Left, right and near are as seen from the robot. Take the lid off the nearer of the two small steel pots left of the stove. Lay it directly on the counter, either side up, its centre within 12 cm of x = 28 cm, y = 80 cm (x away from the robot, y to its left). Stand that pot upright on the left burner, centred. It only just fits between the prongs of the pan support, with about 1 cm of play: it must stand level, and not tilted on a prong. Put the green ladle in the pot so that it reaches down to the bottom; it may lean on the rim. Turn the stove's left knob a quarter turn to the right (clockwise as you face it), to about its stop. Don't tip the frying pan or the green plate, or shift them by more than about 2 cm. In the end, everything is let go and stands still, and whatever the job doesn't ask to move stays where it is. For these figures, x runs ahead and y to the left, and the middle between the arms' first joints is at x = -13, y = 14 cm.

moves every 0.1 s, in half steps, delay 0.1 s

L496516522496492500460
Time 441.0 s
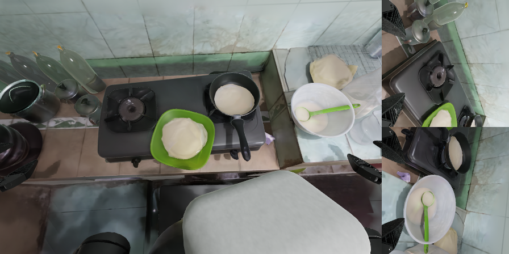C571 R627633279469560574592498540093e615643182 L380632277538558572588501452090e406628177

L492534543492486501460
L495554573486480501465
L493570593482472502480
L498574601480474504495
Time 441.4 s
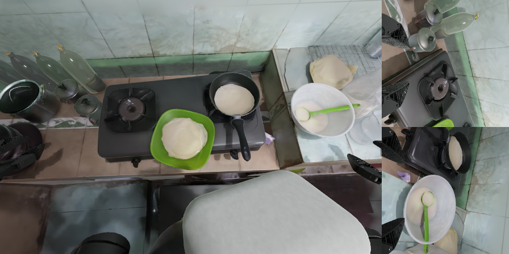C571 R627633279469560574592498540093e615643182 L376643292524566571595498470053e403629186

L498574601482474502500
L496574603482472502500
L496576603482472502500
L498572605482472502500
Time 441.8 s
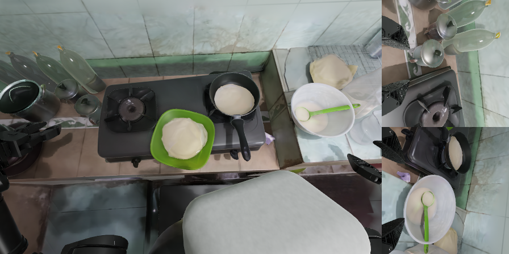C571 R627633279469560574592498540093e615643182 L373657309508574567599498489053e400630202

L498572605482472500500
L498570605482474500500e521502633
L498572603484474500500
L503572586488482499500
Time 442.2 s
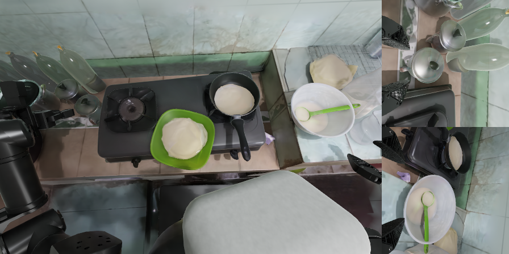C571 R627633279469560574592498540093e615643182 L370674331493583556599500513053e404631228

L505572574492490499500
L501558548496496500500
L503546532
L499524514
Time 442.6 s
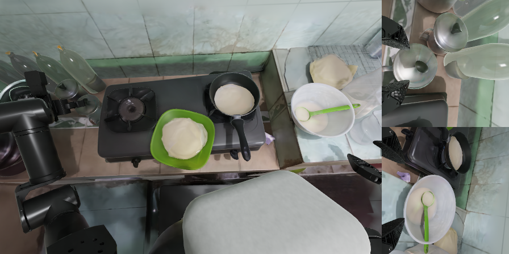C571 R627633279469560574592498540093e615643182 L370684340491584554599500516053e408632238

L500508504
hold
L500500500
hold
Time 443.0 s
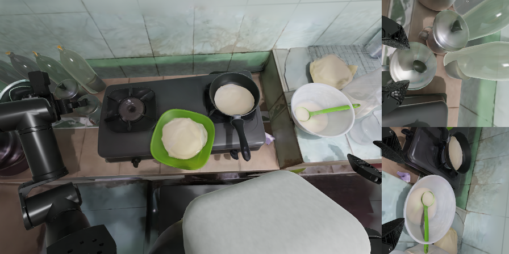C571 R627633279469560574592498540093e615643182 L370685341491584554599500516053e410631241

L499512512
L501526526
L503540534
L502544536
L500538524
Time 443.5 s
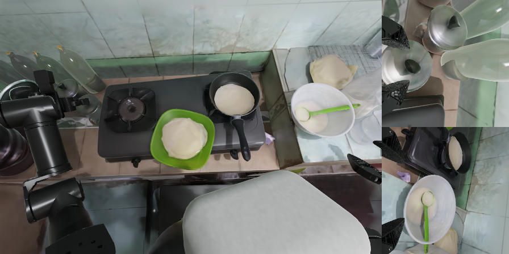C571 R627633279469560574592498540093e615643182 L370691347491584554599501516053e411631244

L502528516
L501514508500498498460
L502504504500498498460
L502500502500500500460
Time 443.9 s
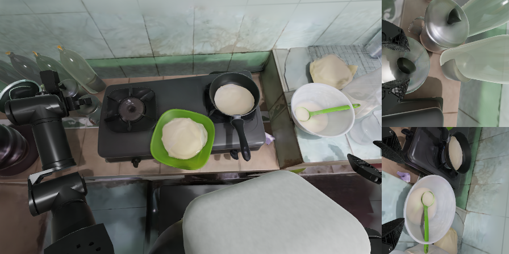C571 R627633279469560574592498540093e615643182 L370695349491584554599500516027e413630247

L500498500500500500474
L500500500500500500474
L500500500500500500474
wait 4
L500486500
L502472500
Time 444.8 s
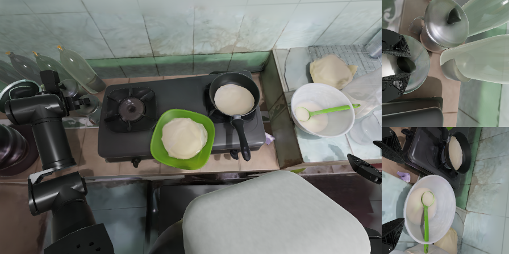C571 R627633279469560574592498540093e615643182 L370694348491584553599500516027e412629246

L495454490
L490446483
L466468441
L450492404
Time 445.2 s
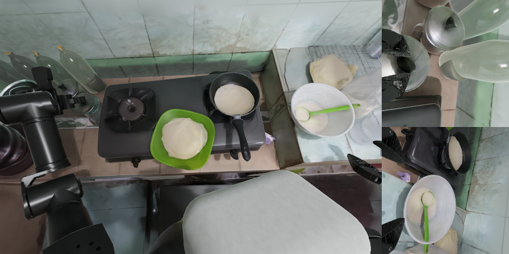C571 R627633279469560574592498540093e615643182 L367686341492584554599499516027e408630239

L436510380
L438506384
L446524399
L451542412
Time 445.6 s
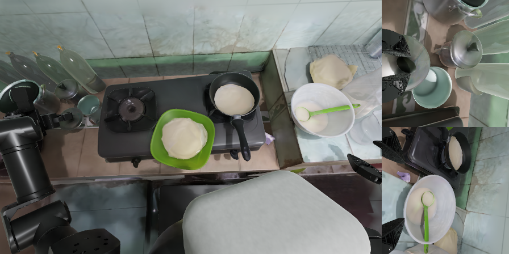C571 R627633279469560574592498540093e615643182 L356688322491584554599500516027e404633224

L469576433
L479600452
L490616465
L491616471
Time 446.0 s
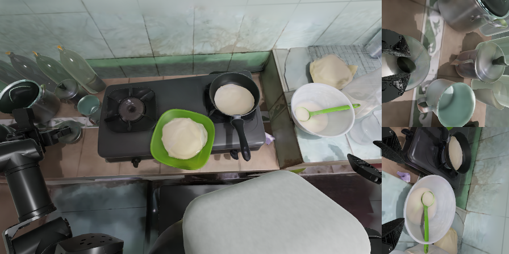C571 R627633279469560574592498540093e615643182 L351705313491583554599500516027e405637216

L498588482
L503564488
L500534500
L500526500
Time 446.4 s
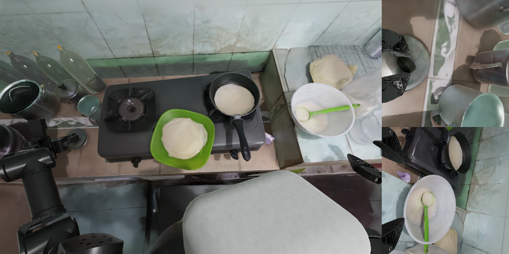C571 R627633279469560574592498540093e615643182 L351719310491584554599500516027e408640216

L500514500500500500526
L502506500500500500526
L500502500500500500523
L500502498500500500510
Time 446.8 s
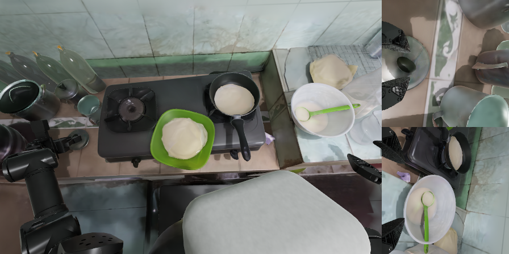C571 R627633279469560574592498540093e615643182 L351720311491584554599500516051e408640217

hold
hold
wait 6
L500482502
L500464502
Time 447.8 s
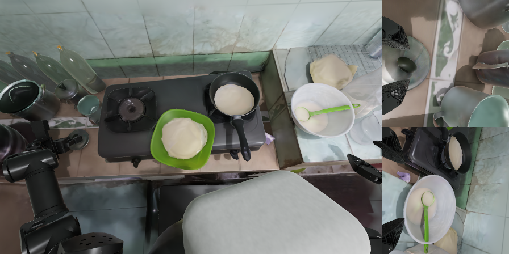C571 R627633279469560574592498540093e615643182 L351719310491584553599500516052e408640217

L503430514502492500479
L506406523504484498479
L513394545510480495483
L516394557510478495493
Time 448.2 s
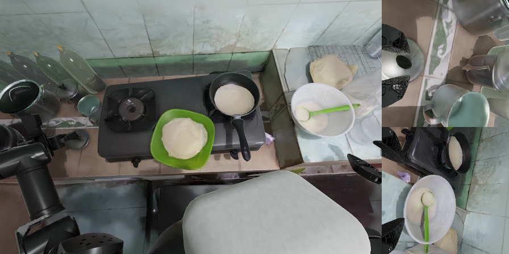C571 R627633279469560574592498540093e615643182 L352705313487584553596498526032e408639219

L527422574508482495500
L535446587508490497500
L541484590
L541506592
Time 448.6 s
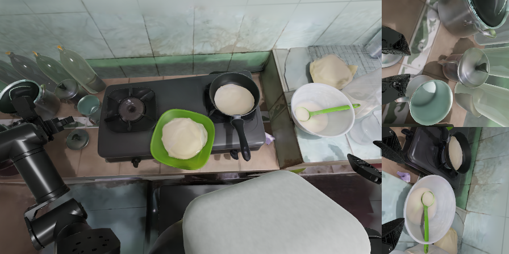C571 R627633279469560574592498540093e615643182 L358694330483582555593495535031e412639232

L527522566
L510528539
L497520512
L502508504
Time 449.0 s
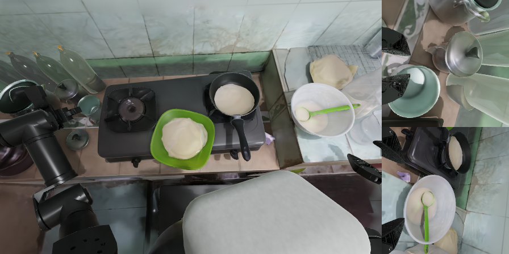C571 R627633279469560574592498540093e615643182 L360698337484582555594494535031e414637239

hold
hold
L499510512500506500500
L498522524500514502500
L495540529498510502500
